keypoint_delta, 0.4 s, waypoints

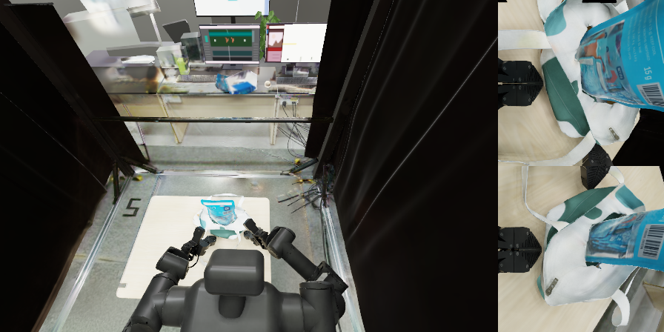R -38 1214 463, -45 79 41, 67 0 74, 0. L -227 1213 433, 34 77 54, 85 0 -53, 0. Camera 1244, -1 78 63, 100 2 0

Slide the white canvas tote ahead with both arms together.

R499500510501498501501498501 L500498509502500500502501500
